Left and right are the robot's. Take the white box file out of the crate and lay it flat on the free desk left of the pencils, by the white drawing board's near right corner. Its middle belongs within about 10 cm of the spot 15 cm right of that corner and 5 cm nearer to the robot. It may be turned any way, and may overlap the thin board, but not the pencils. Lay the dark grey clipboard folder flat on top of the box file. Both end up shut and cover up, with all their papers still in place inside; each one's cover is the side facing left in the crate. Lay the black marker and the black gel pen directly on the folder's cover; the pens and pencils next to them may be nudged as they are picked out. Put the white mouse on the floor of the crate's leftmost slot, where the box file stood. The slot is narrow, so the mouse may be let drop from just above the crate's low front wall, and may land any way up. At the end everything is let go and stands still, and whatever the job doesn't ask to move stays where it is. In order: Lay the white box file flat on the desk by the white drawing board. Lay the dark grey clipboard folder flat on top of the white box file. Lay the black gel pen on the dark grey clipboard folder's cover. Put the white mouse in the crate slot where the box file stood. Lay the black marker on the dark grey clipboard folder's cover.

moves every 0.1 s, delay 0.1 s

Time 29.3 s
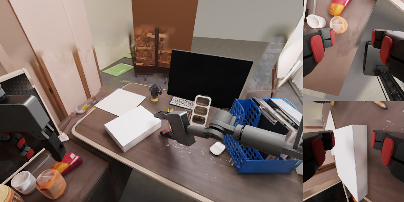C537 R511674417456558569532582452106e613586304 L388628329498600502600502498106e354567300 E500537

R527486467505501499500
R518490480503500498500
R507496493
R500494497
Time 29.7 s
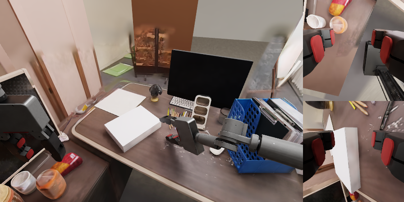C537 R519673407459557571532582453106e624589299 L388628329498600502600502498106e354567300 E500537

R499494497
R500495497
R500495497
R500497498
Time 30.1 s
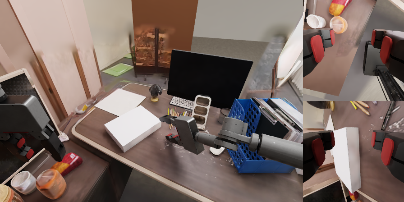C537 R518672407458557571532582453106e624589299 L388628329498600502600502498106e354567300 E500537

R500498499
hold
hold
hold
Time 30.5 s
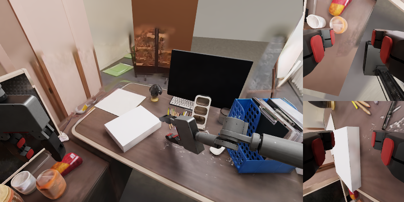C537 R518671407458557571533582454106e626589298 L388628329498600502600502498106e354567299 E500537

hold
R519492486507499495500
R537483473513497490500
R544477471515497488500
R550481471514498488500
R550481471514498487500
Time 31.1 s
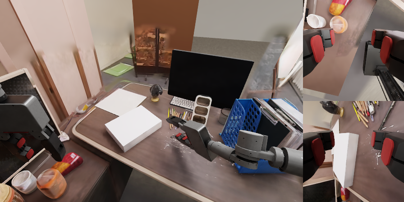C537 R532662397462548579546584470106e638591290 L388628330498600502600502498106e354567300 E500537

R548481468515498487500
R547483463514498486500
R547486459513499484500
R547487455513500482500
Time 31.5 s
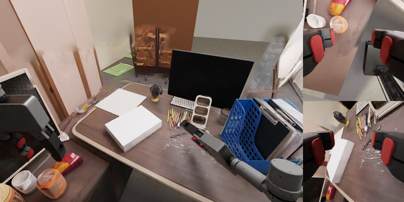C537 R552655382468538587562577489106e650590280 L388628330498600502600502498106e354567300 E500537

R546488452513501482500
R550479449516500479500e415466589
R556472446519500476500e406504564
R557468446520499475500e436540521
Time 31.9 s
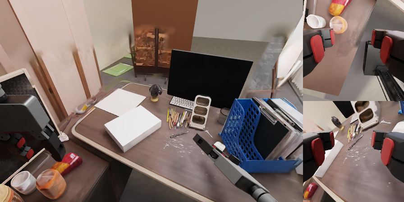C537 R569655362479533592579561496106e639584293 L388628329498600502600502498106e354567299 E500537

R551473443518500477500e474562483
R544485445514501480500
R544491447512502482500
R546492457510502484500e538531450
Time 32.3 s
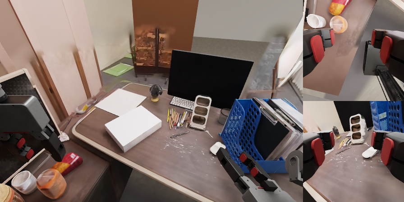C537 R596647341487515598595531508106e633603291 L393630330498600502600502498106e359569300 E500537

R551494466509503485500e547514452
R552496482507504487500
R553496496506505489500
R557498504505506490500e540481477
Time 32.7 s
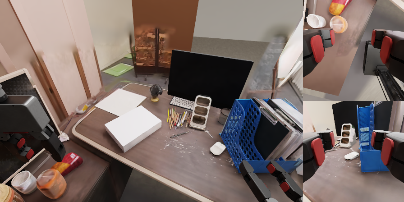C537 R616645329494506600599510506106e647610274 L393630330498600502600502498106e359569300 E500537

R559499508505506492500e543475474
R535500505503503495500
R509500501
hold
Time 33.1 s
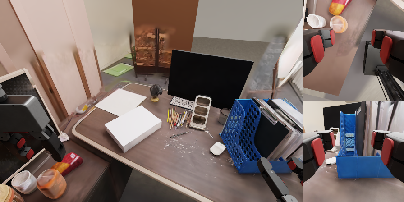C537 R635644332501499600600500499106e658603268 L393630330498600502600502498106e359569300 E500537

hold
hold
Re500497499 L500496500e500496500
Re499496498 L500493500e500493500
Re497495498 L500492500e500493500
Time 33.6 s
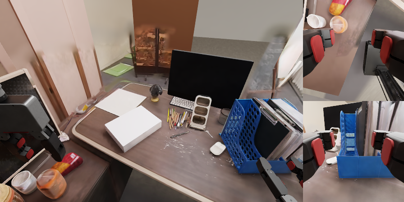C537 R634644332501499600600500499106e658603268 L393629330498600502600502498106e359568300 E500537

Re496494498 L500492500e500493499
Re498494498 L500492500e500492500
Re498497498 L500496500e500496500
Re498498499 Le500498499
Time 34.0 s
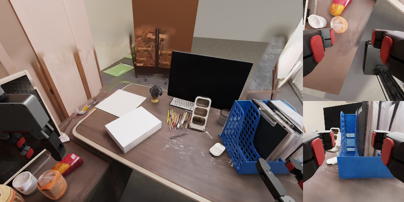C537 R634646332501499600600500499106e658604267 L394629330498600502600502498106e359568300 E500537

Re497498499 Le500499499
Re498497499 Le500500499
Re498497499 Le500500499
hold
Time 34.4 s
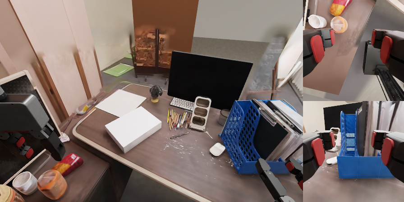C537 R634646332500499600600500500106e658604267 L394629330498600502600502498106e359568300 E500537

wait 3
R503504516500499500500
R506509533500498500500
R506506535e512480505
R503503530e511482502
R501500525
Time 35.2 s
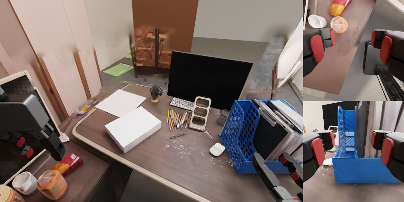C537 R636650342499500600600500501106e660599269 L394629330498600502600502498106e359568300 E500537

R500499523
R495500512
R491499501
R493499499500499500494
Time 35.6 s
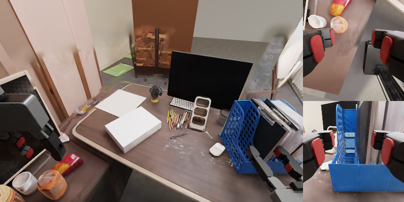C537 R635650350499500600600500501106e661596271 L393629330498600502600502498106e359568300 E500537

R494500501500499500494
R504500506500500500489
R512500509500500500478
R513500508500500500479
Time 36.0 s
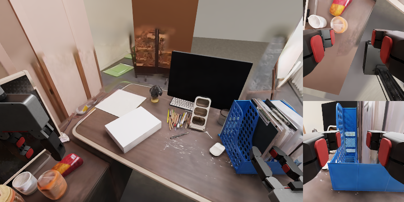C537 R634650351498500600600501502074e661596272 L393629330498600502600502498106e359568300 E500537

R513499506500500500489
R512499505500500500485e508491494
R510500505500500500477e508492494
R508500503500500501489
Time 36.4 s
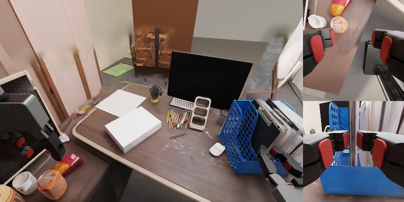C537 R640650353498500600600500502034e664593271 L393629330498600502600502498106e359568300 E500537

R507499503500500500479
R504499501
R502500498
R501500494500500500507
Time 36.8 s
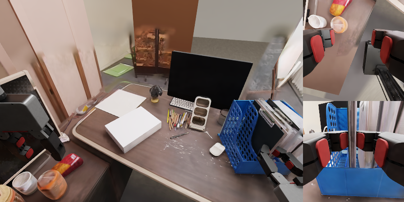C537 R642650354498500600600501502014e665592270 L393629330498600502600502498106e359568300 E500537

R500499491500500500505
R500499492500500500527e504499492
R500500496500500500527e504499493
R500499501500500500511
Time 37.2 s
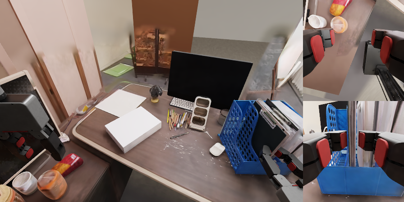C537 R642649352498499600600501502029e665592268 L393629330498600502600502498106e359568300 E500537

R500500505500500500521
R500499509500500500491
R500499510500500500493
R499499509500500500488
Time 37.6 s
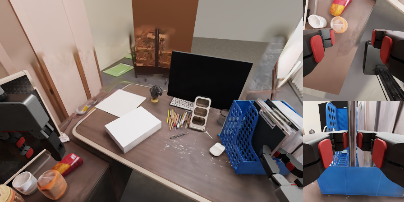C537 R642650353498500600600501502025e666591268 L394629330498600502600502498106e359568300 E500537

R500500506500500500494
R500499505500500500493
R500498504e504495496
R500490503e508489494
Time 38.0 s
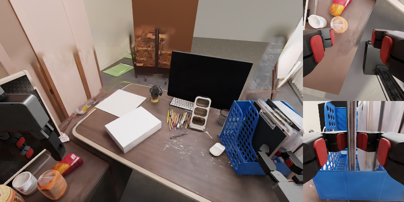C537 R642650356498500600600501502003e666590269 L394629330498600502600502498106e359568300 E500537

R500481502
R500463502
R501446502
R502439502
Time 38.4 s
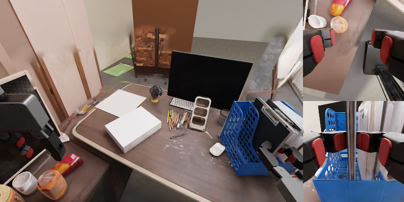C537 R642640357498501600600501502002e671580266 L394628330498600502600502498106e359568300 E500537

R502440502
R503449491501499499498e518452464
R504457480e515459458
R504477461500498500498
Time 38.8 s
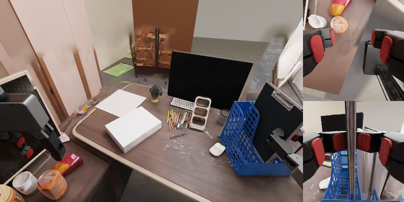C537 R642619354497501600600501503002e678561257 L394628330498600502600502498106e359568300 E500537

R506489445500497500498
R507497438500497500498
R506497437501496500499
R505499436500496500499
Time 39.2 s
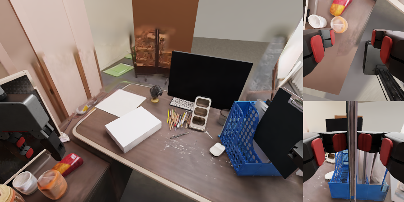C537 R645613332494500600600500506002e680559250 L394628330498600502600502498106e359568300 E500537

R505497435500496500499
R503498462e499519491
R500501490e501501493
hold
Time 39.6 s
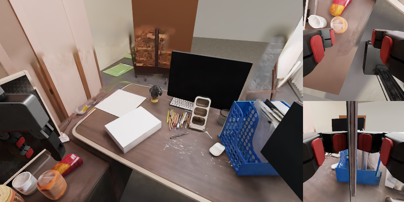C537 R647614312489501599599500511002e679570250 L393628330498600502600502498106e359568300 E500537

hold
hold
hold
hold
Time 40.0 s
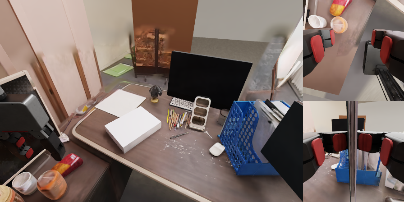C537 R647614313489501599599500511002e680570250 L393628330498600502600502498106e359568300 E500537

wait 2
R476502514499497504499
R452505529498495508499
R442504536498493510499
R442504536498493510499
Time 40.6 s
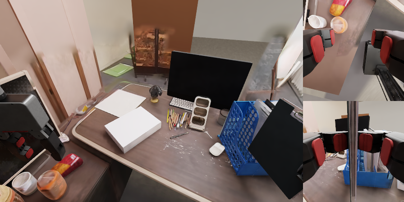C537 R634615320484502599598507516002e679568252 L393628330498600502600502498106e359568300 E500537

R443505535498493510499
R442505536498492510499
R442506536498492510499e488513529
R442507535497493511499
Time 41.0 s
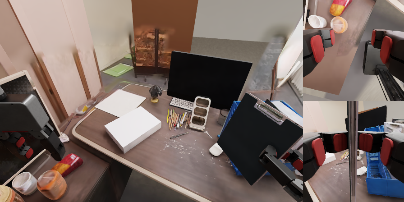C537 R610618335474502596594522525002e677569259 L393628330498600502600502498106e359568300 E500537

R444509534495494512499
R442509535494493513499
R442512535493493514499
R442514535492494515499
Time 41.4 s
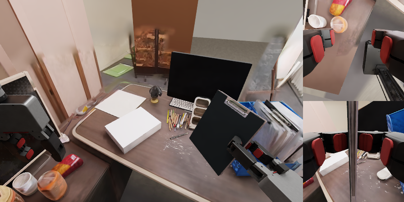C536 R585623350465502594586541531002e664575277 L392628333498600502600502497106e357567303 E500537

R443516534492494516499
R443517534492493517499e483510514
R444518534491493517499e503522484
R445519533490493517499
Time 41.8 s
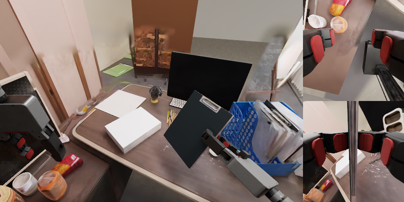C536 R561629365456503590570564533002e656581283 L392628333498600502600502497106e357567303 E500537

R447522532490494516499
R447527536489494516499e483585420
R445532539487493518499e453595421
R442538539485493519499e428591435
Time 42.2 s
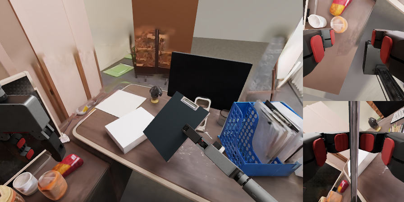C536 R539636377448503585552580529002e654604262 L392628333498600502600502497106e357567303 E500537

R445543541483494520499e411577456
R445542537482493520499e405555481
R450532530485494517499
R451526526488495515499
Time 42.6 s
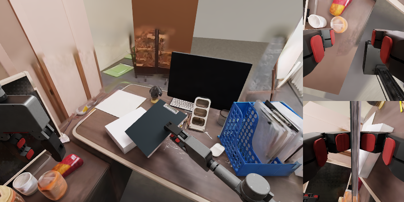C536 R518653393440507579528595513002e624630250 L392629333498600502600502497106e357567303 E500537

R457525524489496512499e456498535
R460525520489496511499e469490541
R469519519492497508499
R474521516493498507499
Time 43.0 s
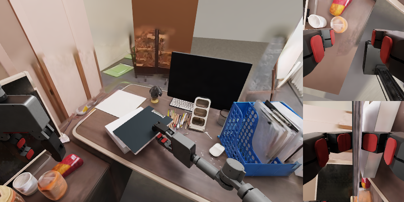C536 R502666403434509575513599499002e604630262 L392629333498600502600502497106e357567303 E500537

R481519509495498504499
R487517505496499503499e482488521
R493515503
R497514501499499500499
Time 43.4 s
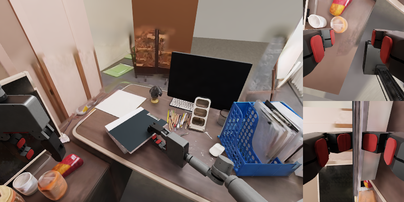C536 R495674407432510573507599492002e593626271 L392629333498600502600502497106e357567303 E500537

R498507500
hold
hold
hold
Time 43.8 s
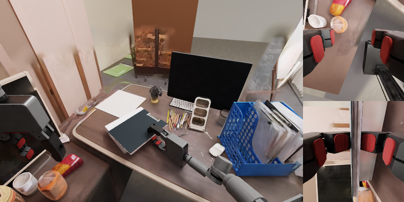C536 R495677407432511573507599491002e591624274 L392629333498600502600502497106e357567303 E500537

hold
R500499499501500500519
R501499499501500500519
R501500499500500500539
R501500499500500500517
R501500498500500500518
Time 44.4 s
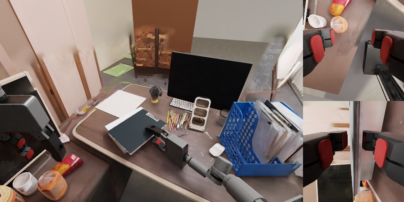C536 R495677407432511572507599492032e591625274 L392629333498600502600502497106e357567303 E500537

R501499498500500500529
R510498490500500500515
R518499481500500500527
R523500470500500500517
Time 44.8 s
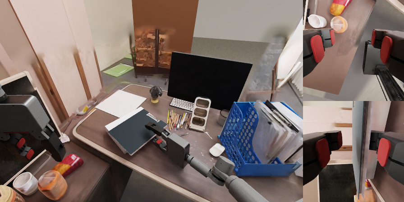C536 R497674404432510572507600493061e596627269 L392629333498600502600502497106e357567303 E500537

R524497464500501500531
R518495458499500499524
R511493457499500499526e543502468
R506496475500500500506
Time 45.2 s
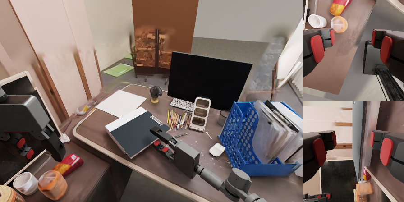C536 R504672389432510572507599492104e610632255 L392629333498600502600502497106e357567303 E500537

R504501493
R502501501
hold
hold
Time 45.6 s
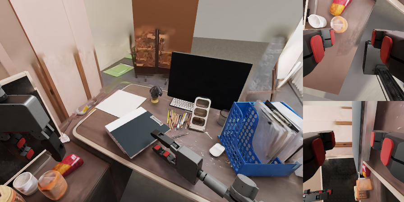C536 R505673384432511572507599492106e616632251 L392629333498600502600502497106e357567303 E500537

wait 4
R500488492
R500476485
R495482493
R491493507
R487497514
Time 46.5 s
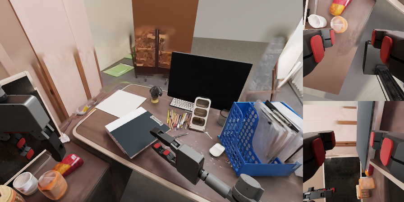C536 R504666382432510572507599492106e620631251 L392629333498600502600502497106e357567303 E500537

R485498517e490496521
R484499517e489496522
R485498518
R484498518
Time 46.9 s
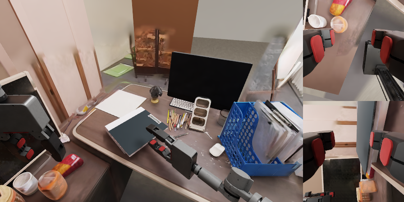C536 R498666388432511572507599492106e616630258 L392629333498600502600502497106e357567303 E500537

R484498518
R484498517
R484498517
R496494504
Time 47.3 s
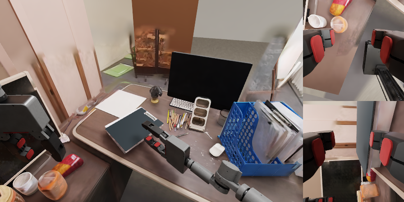C536 R492666396432511572507599492106e610628265 L392629333498600502600502497106e357567303 E500537

R507489492
R518492486500503492500
R524497485500505485500
R526501489501506478500
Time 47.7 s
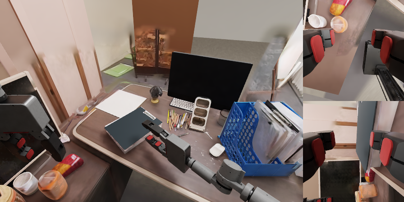C536 R495662392434515574514599492106e616626267 L392629333498600502600502497106e357567303 E500537

R528504496501508473500
R526505496501509471500e496483527
R525506497501509472500e477497515
R524508496500509473500
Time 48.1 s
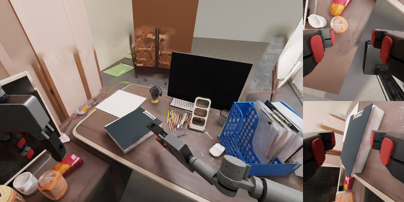C536 R506662391454535581549586491106e622616280 L392629333498600502600502497106e357567303 E500537

R525508497501508472500
R527508501501508472500
R528509504501508473500
R532513508501508474500e455501500
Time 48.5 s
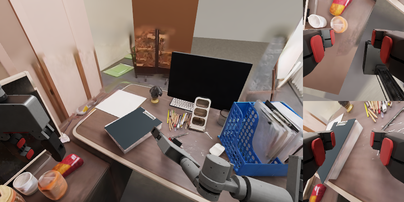C536 R517668389482549585578560482106e606615285 L392629333498600502600502497106e357567303 E500537

R534515510501508474500e457501495
R536517512502508474500
R535518512501507474500
R537517514501507474500
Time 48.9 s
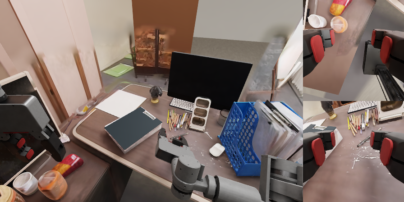C536 R533675394511549586593526473106e588614285 L392629333498600502600502497106e357567303 E500537

R536517514502508474500
R519509507501504486500
R500499501500500497500
R498498500
